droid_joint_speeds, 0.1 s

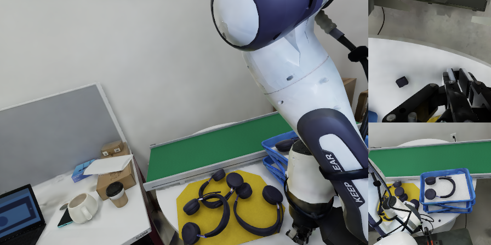R joints 28 45 -27 -161 -40 210 33, 273 25 18, 0 0 -100, -20 98 0, 13. Camera 58 315 599, 90 -17 -40, -28 -93 -24

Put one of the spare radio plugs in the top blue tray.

[-0.18, -0.74, -0.07, -0.18, -0.37, -0.54, 0.05, 1.00]
